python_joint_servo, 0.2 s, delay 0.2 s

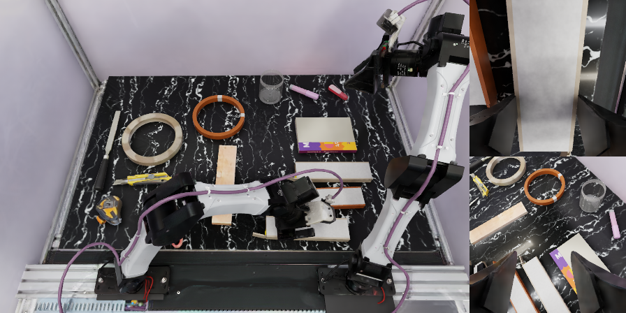R joints -16 118 146 -89 -65 -48, 417 -271 366, 44 82 -37, 84 -52 -15, 62. L joints -70 121 87 -31 10 18, 148 -137 27, -1 -45 -89, -100 -1 1, 65. Camera -174 7 949, 52 2 -85, 1 -100 -2
right.servo_j([-0.271, 2.056, 2.543, -1.547, -1.128, -0.845])
right.gripper.move(0.062)
left.servo_j([-1.222, 2.110, 1.518, -0.539, 0.175, 0.307])
left.gripper.move(0.065)

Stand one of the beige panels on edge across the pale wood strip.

left.servo_j([-1.180, 1.981, 1.610, -0.665, 0.153, 0.428])
left.gripper.move(0.024)
